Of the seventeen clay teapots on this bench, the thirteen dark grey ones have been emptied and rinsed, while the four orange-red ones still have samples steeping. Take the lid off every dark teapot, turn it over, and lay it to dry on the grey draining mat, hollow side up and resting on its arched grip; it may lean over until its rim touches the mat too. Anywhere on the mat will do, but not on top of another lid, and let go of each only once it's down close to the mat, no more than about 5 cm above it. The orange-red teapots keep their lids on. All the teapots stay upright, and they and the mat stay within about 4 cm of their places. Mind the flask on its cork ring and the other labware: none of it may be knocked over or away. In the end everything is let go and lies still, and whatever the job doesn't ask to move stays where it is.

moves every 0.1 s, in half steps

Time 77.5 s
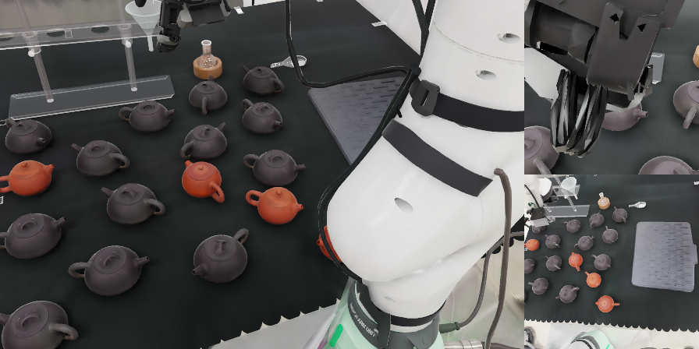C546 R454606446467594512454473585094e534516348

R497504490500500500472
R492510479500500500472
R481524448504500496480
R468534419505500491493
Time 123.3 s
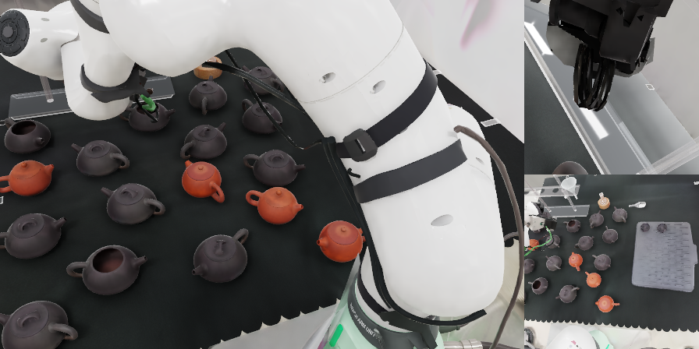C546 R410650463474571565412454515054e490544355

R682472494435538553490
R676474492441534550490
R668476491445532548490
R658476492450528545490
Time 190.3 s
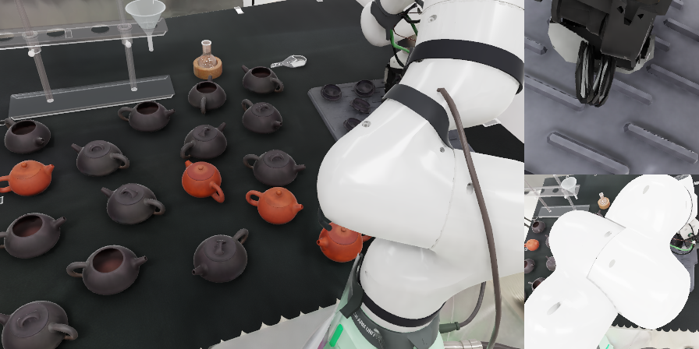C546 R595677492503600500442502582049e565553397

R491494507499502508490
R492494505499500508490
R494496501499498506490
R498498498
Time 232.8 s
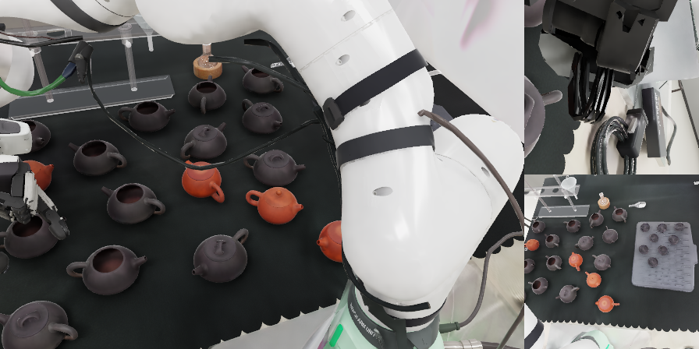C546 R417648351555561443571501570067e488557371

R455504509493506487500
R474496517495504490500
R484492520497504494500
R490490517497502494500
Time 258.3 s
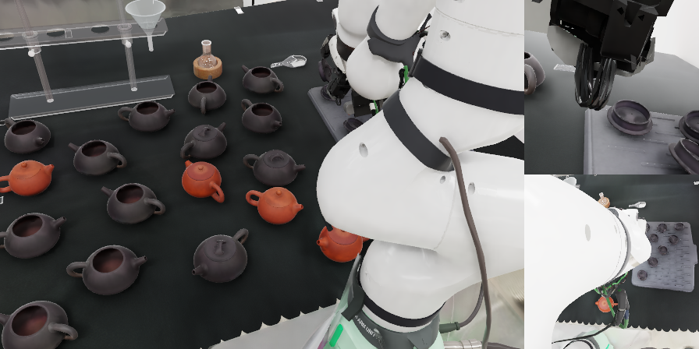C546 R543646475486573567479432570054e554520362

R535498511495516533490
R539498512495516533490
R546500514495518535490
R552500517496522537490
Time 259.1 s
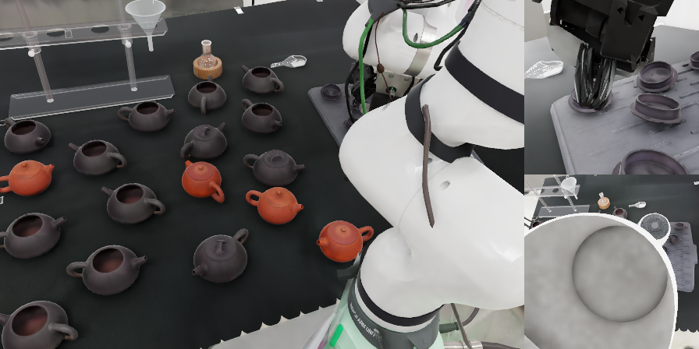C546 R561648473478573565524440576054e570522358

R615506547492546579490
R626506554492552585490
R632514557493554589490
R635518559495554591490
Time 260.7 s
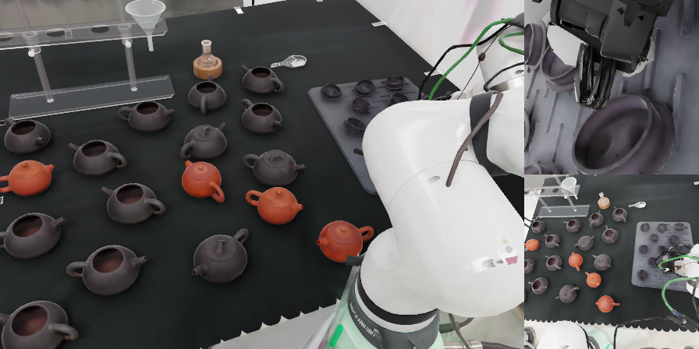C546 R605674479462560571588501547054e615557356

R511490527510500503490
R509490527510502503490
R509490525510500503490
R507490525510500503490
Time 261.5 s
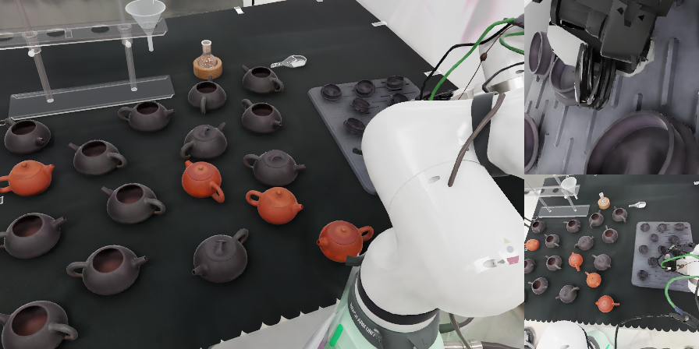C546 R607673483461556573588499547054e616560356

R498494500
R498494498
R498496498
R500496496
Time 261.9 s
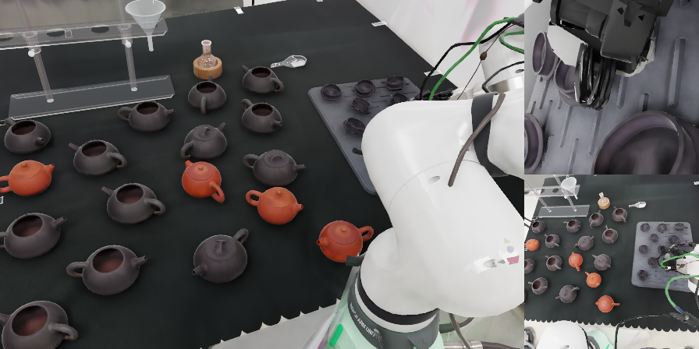C546 R607673483461556573588500547054e616560357

R500498496
R502498496
R502498496
R502498496
R502498496
R502498496
R502498496
R502498496
R500498496
R500498496
R500498496
R498498496
R498498496498500500522
R498500496498500500522
R498500496498500500516
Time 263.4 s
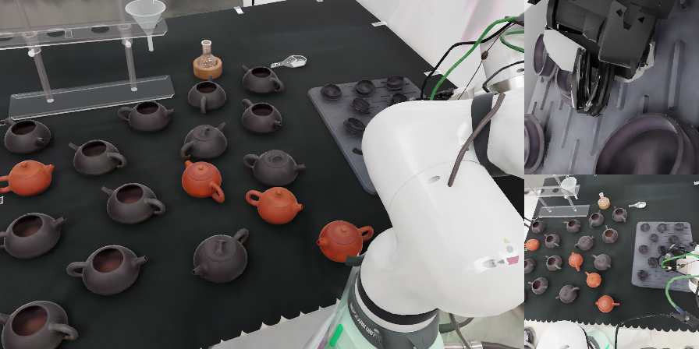C546 R607672483461556573588500547062e616559356

R498502498500500500510
R500502498500502500507
R500502498500502500505
hold
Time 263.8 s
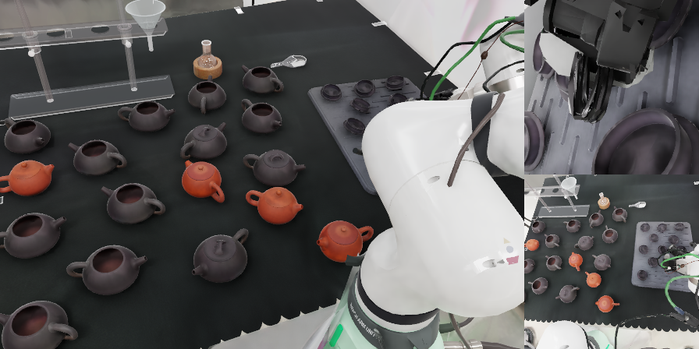C546 R606672482461556573588500547066e616559356

hold
hold
R502500504
R502500504
hold
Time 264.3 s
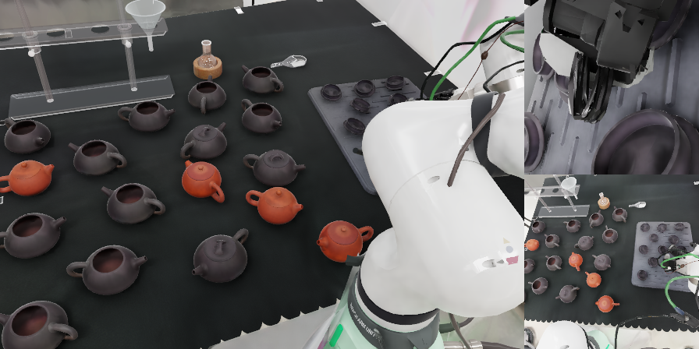C546 R606672482461556573588500547066e616559356

hold
hold
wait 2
R498490502
R496478502
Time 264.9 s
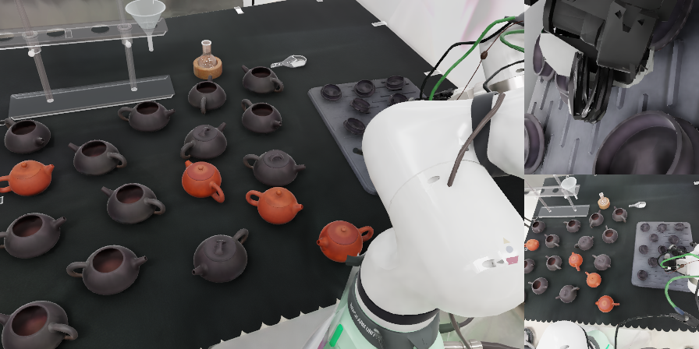C546 R606672483462556573589500547066e616559356

R483448508
R471424509496500500500
R445406516484502500500
R422398520472504497500
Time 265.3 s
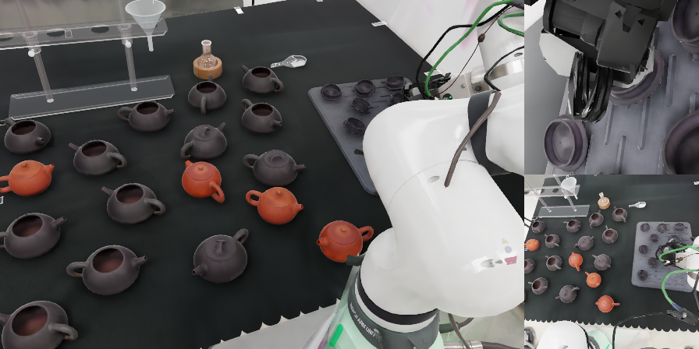C546 R602662486462556574590502545067e612553356

R399406518457508494500
R385416520447508491500
R381432514441510490500
R384442510439512490500
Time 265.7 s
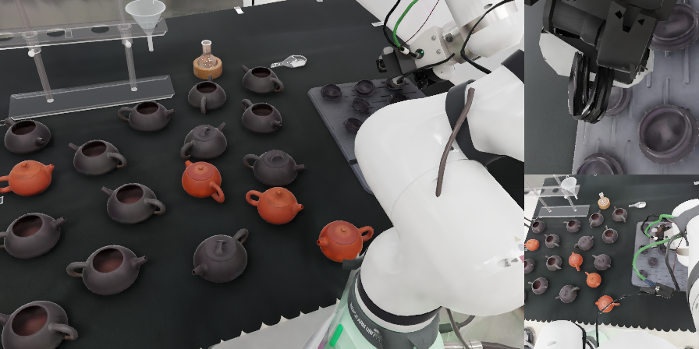C546 R584650490466573559592512538067e597539362

R394454501439514490500
R403462498439514490500
R409468497437514492500
R411474497437514490500
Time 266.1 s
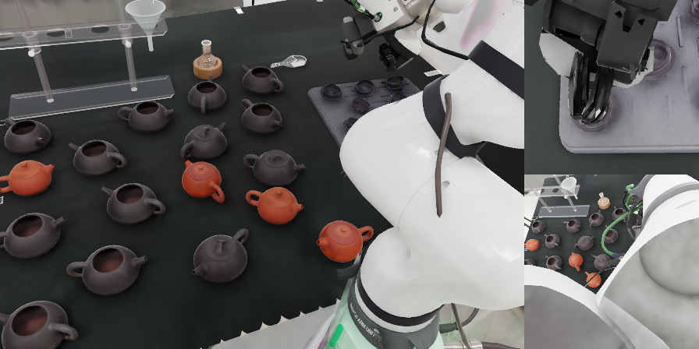C546 R565644488472589536595520525067e581531368

R409480493435514490500
R404486490433514491500
R400490482429514491500
R394496481427516491500
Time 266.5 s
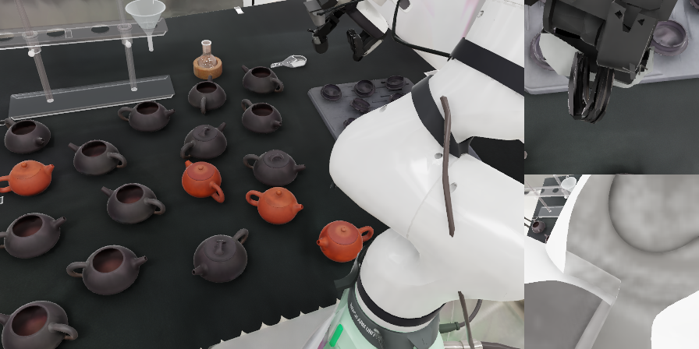C546 R546640483476597506597523509067e573532375

R389506477425516491500
R385516475423516492500
R382526468419516490500
R378532462417518490500
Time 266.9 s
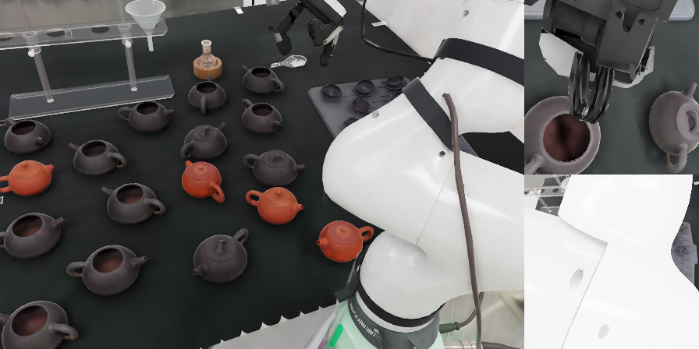C546 R525638475478593471597520491067e567539386

R371538455417518490500
R364540449417520492500
R366542447421518494500
R372542449425518493500
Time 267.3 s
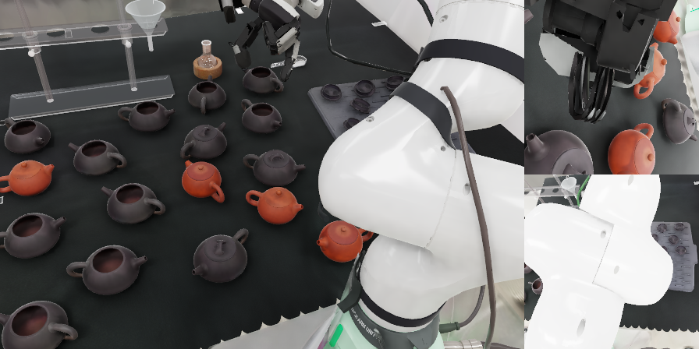C546 R502642465475575439596511474067e560553398

R394542460439514494500
R413540471449510495500
R442534486463506496500
R465526495473504495500
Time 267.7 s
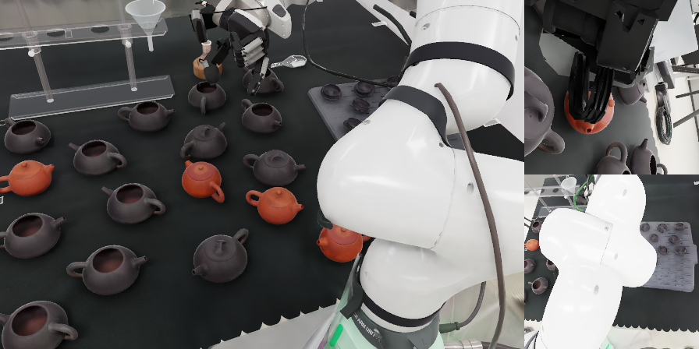C546 R487647459471559425594503467067e555563404

R488518505483502494500
R503512508489500495500
R509510507493498495500
R511510505493498495500
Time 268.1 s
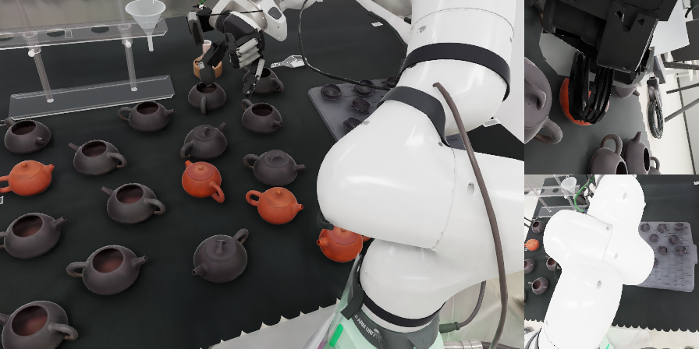C546 R485647459470557424594502465067e553566405

R508512503493498495500
R508512503493496495500
R507512505496498496500
R503510506
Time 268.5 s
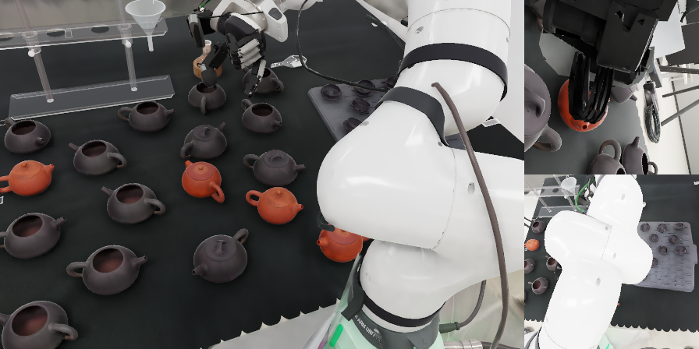C546 R486648459472556422594499466067e553567406

R501506506
R500502504
hold
R502496500
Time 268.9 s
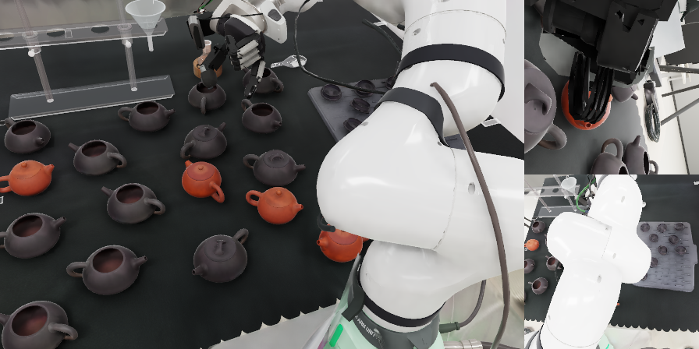C546 R486649460472555422594499466067e552569406

R504498500
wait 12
R495506494
R487512491498498500500
R468534481496498500500
R449552473494500503500
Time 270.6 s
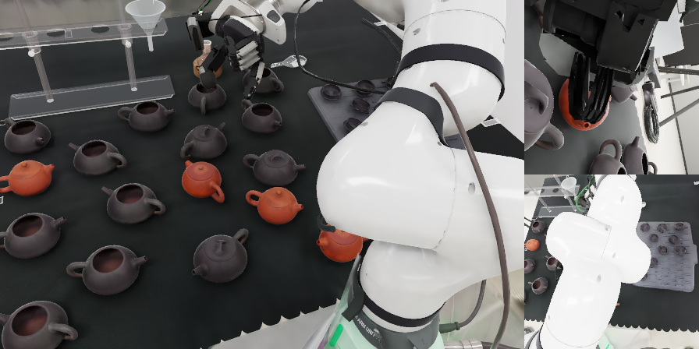C546 R485650458473554421594499467067e551570406

R434576464492500503500
R424594461490502505500
R432598465493504507500
R443594470495504507500
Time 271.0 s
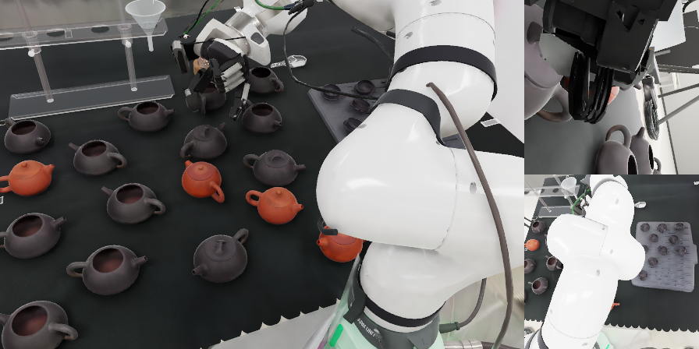C546 R477660451475551418595496469067e548573408

R458578480497506508500
R469562489499506508500
R476544498501506506500
R478534502503506506500
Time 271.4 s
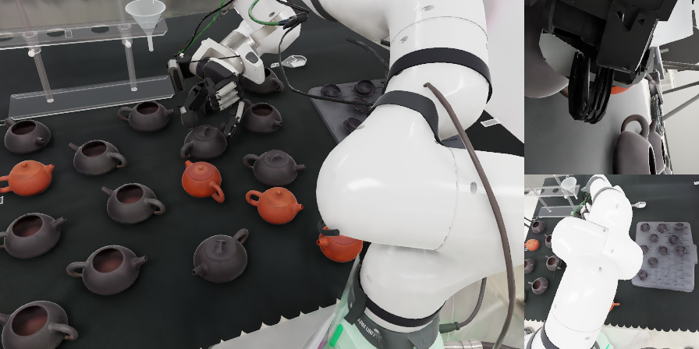C546 R475668448474549417595496469067e547577409

R478524504503506506500
R479520506503506506500
R479516506503504506500
R479516506503504506500
R479516506503504506500
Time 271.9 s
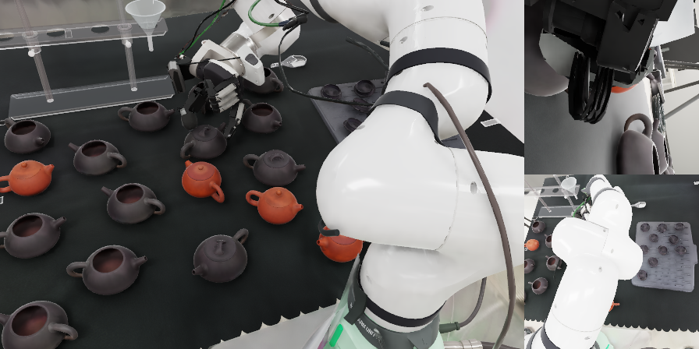C546 R475669448474550417595496468067e547578409

R481516506503504506500
R481514506501504506500
R486510503500504504500
R492506505
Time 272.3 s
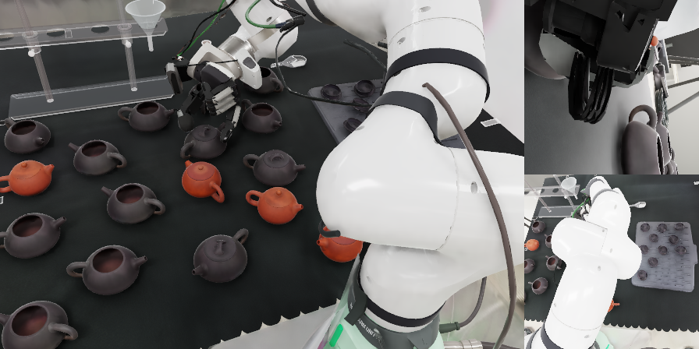C546 R473671448472550418594498467067e546578409

R496502504
R498498504
R500496504
R500496504
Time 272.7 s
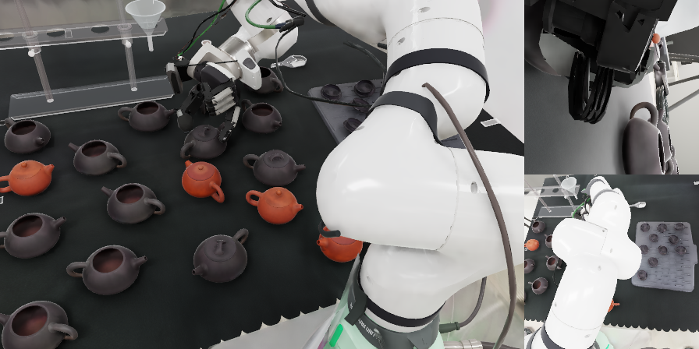C546 R472671449471550418594499466067e546579409

hold
hold
hold
hold
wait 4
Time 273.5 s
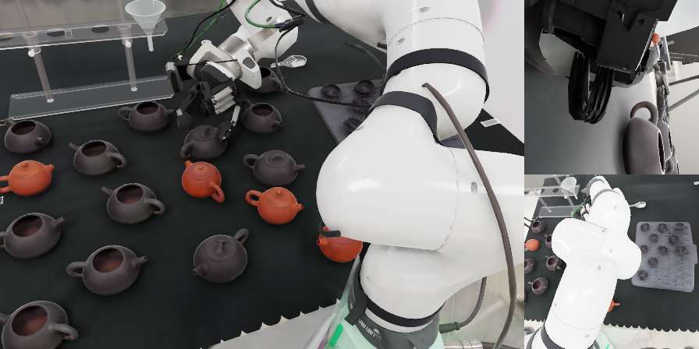C546 R472671449471550418594499466067e546579409

R502498498498500500466
R502498498498500500466
R502498498498500500475
R502498498498500500484
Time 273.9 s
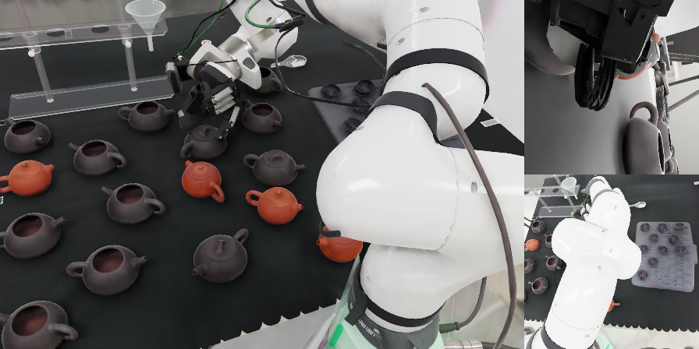C546 R472671449471550418594499466054e546579409

R502498500500500500484
R502498500500500500484
hold
R502490500
R502482500
R502462500
R502444500
R512424499504500498490
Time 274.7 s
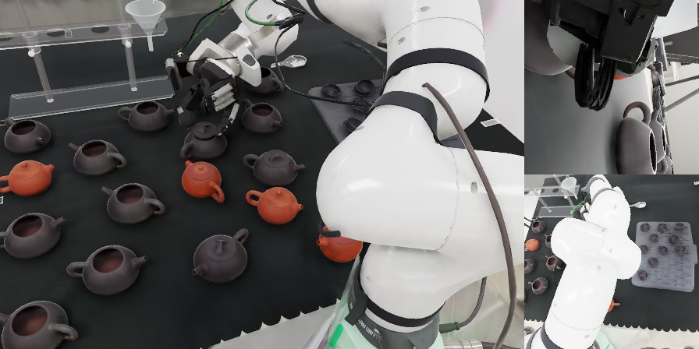C546 R472668449471549418594500466054e546577408

R520408498508500497490
R542406496523498494490
R559410490537496492490
R589424487557492488490
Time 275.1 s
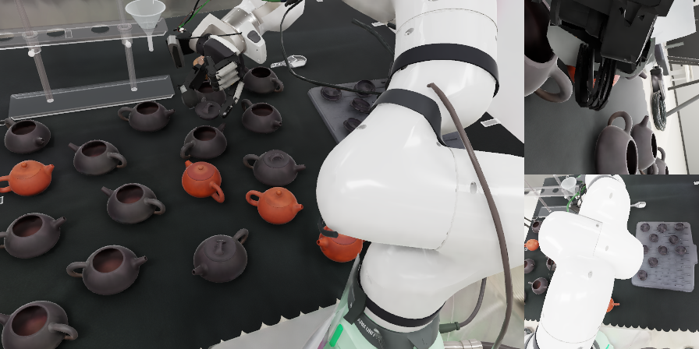C546 R475656453471557423594503467054e548565404

R613440485573490485490
R643456482584488479490
R667466477592488477490
R684478475594486474490
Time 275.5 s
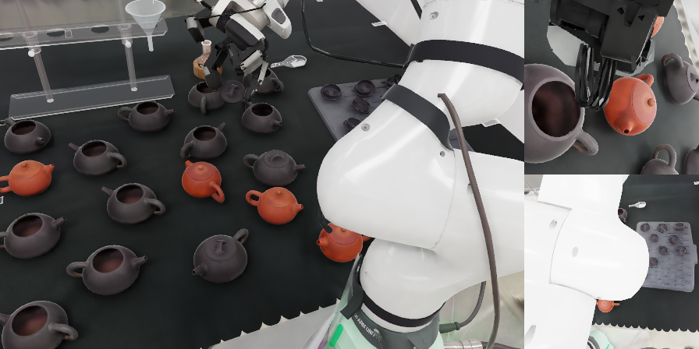C546 R491648456475583450595512472054e552541390

R696486474594486474490
R698492472588486473490
R694496474584488475490
R683498478578490478490
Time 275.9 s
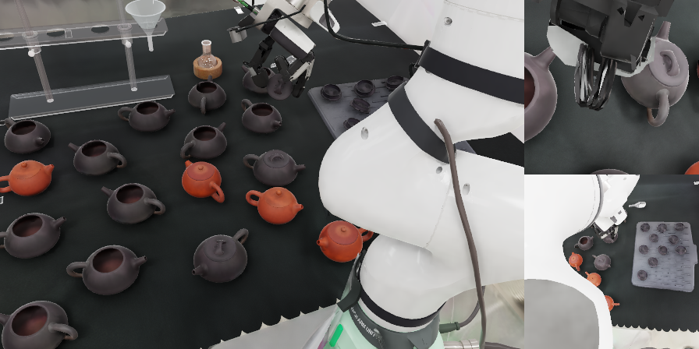C546 R516647457485598488598513483054e552523368

R677500482572492481490
R669500483566492481490
R661500486562492482490
R652502489558492482490
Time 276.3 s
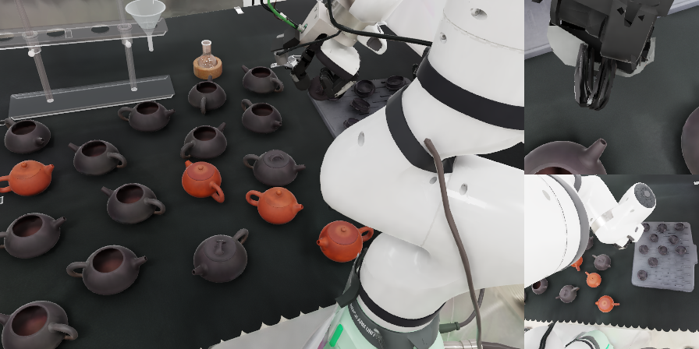C546 R538648458489597520598513489054e549517355

R644502490554492480490
R636504490548492481490
R630504491546492481490
R622504492543492484490
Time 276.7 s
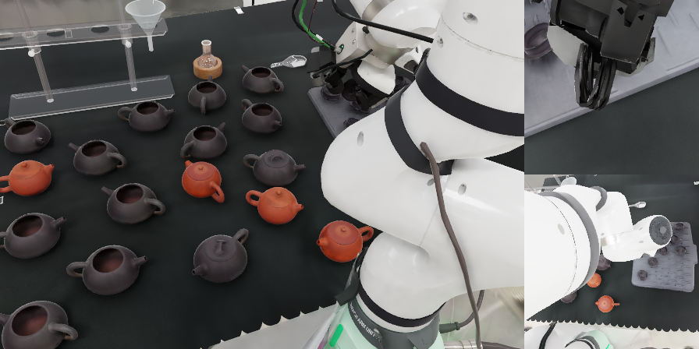C546 R556650459492590543599511494054e550516352

R618506492541492484490
R616510492539492484490
R614518495537492484490
R614528495535492484490
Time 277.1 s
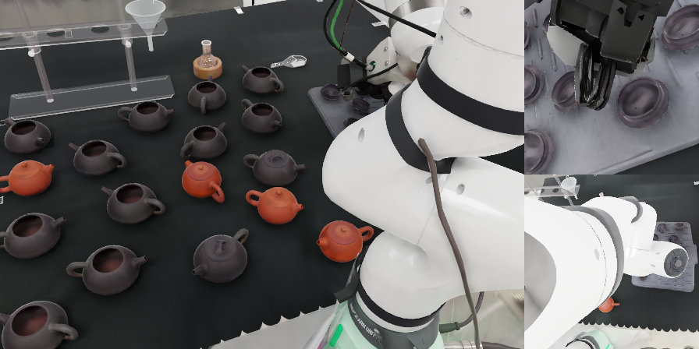C546 R572650460494579561600509498054e554517353

R614536497535492484490
R617546500535494484490
R617552506535492486490
R611564509531492489490
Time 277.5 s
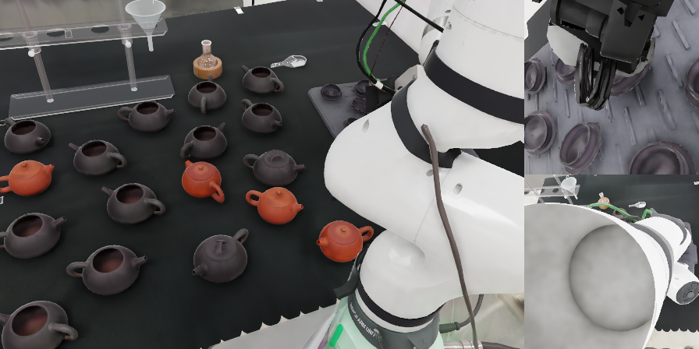C546 R588656460497568573600503501053e563520359

R607574509527494491490
R585580506517494492490
R561582504510496495490
R532572503504496496490
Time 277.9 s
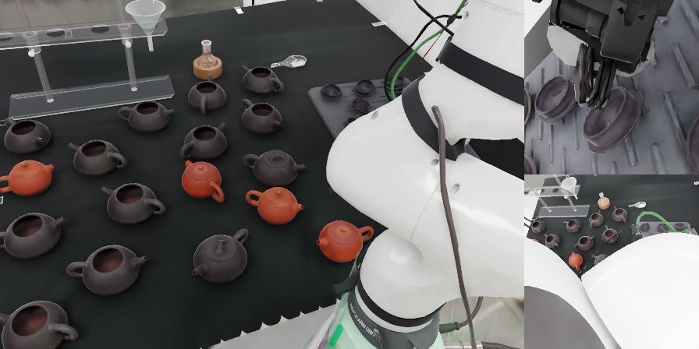C546 R600667461497561579600502502053e575528367

R514558503504496496490
R506538499503496494490
R506526495503496494490
R505512493501496494490
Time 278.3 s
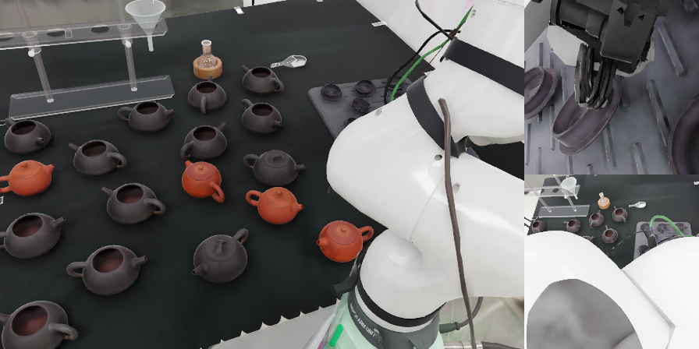C546 R601673462497561579600503502053e579532372

R505504491501496494490
R505500489501496494490
R505500487501496494490
R503500488501496494490
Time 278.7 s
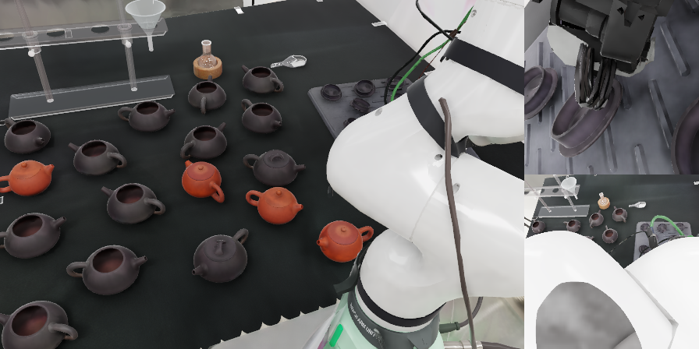C546 R601673462497561579600503502053e579533372

R503502488501496494490
R503502488501498494490
R501502488
R499502488
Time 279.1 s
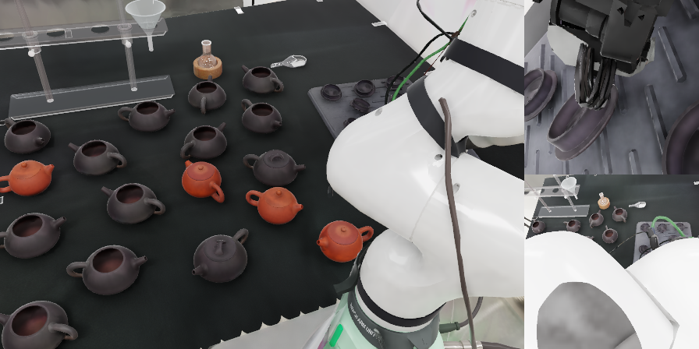C546 R602673462497560580600500504053e579533372

R499502490
R499500494
hold
hold
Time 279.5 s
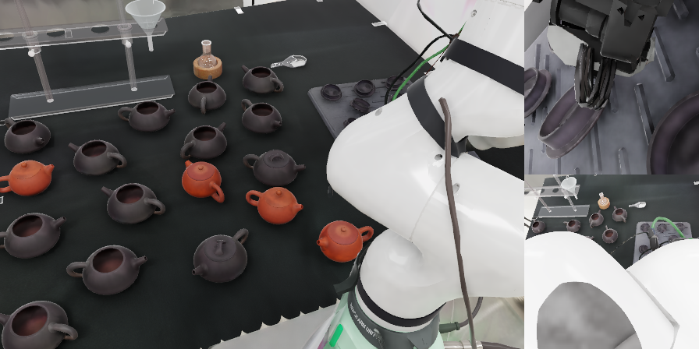C546 R602674461497560580600500503053e579533372

hold
R500496500
R498496502
R498496502
R498496502
R498496502
R500496500
R502496500
R502496500
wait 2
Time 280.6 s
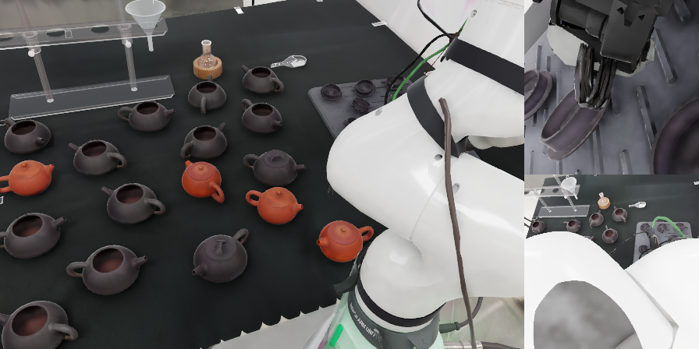C546 R602674461498560580600500503053e579533372

hold
hold
hold
R498500498498500500522
R500500498498500500522
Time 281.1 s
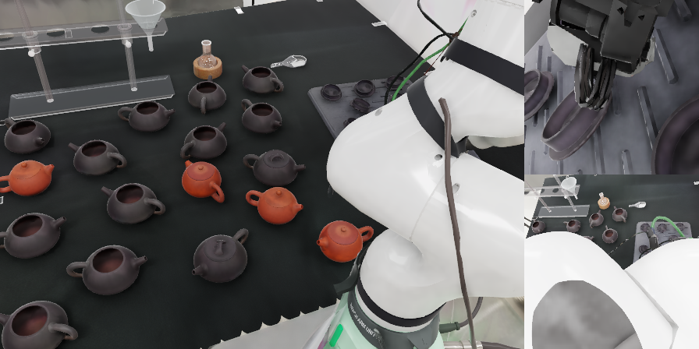C546 R602674461498560580600499503057e579533372

R500500498498500500516
R500500498498500500510
R498500498498500502507
R498502500498500502505
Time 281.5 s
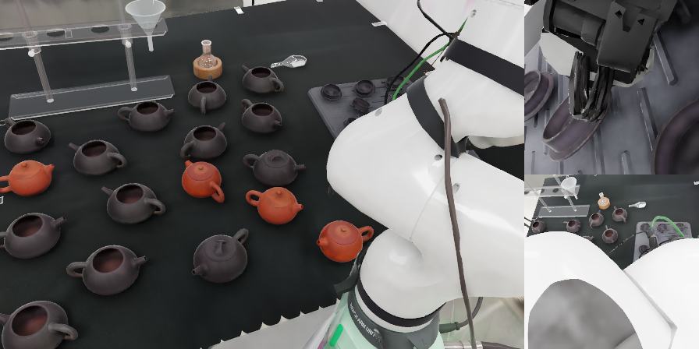C546 R602673461498560580600499503066e579532372

R498502500498500502505
hold
hold
R498490500
